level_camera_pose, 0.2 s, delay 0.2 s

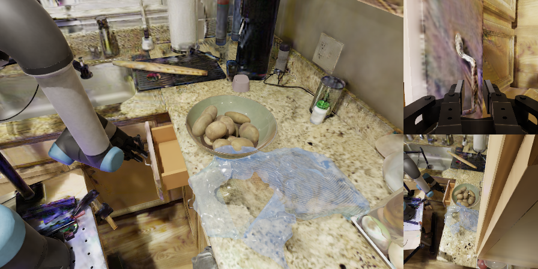R -239 711 602, 57 82 4, -79 56 -23, 22. Camera 606, 0 70 71, 100 0 0
R440678400557582504421556477022

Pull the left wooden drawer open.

R438671398552585506418552476022
